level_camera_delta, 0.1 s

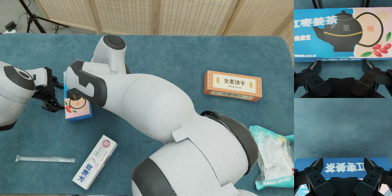R -222 826 344, -41 91 -12, 22 -2 -97, 81. L -337 830 322, 42 90 9, 20 0 -98, 83. Camera 852, 1 93 36, 100 -1 0

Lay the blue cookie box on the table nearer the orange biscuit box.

R486489504502502503501 L509485508500498498501
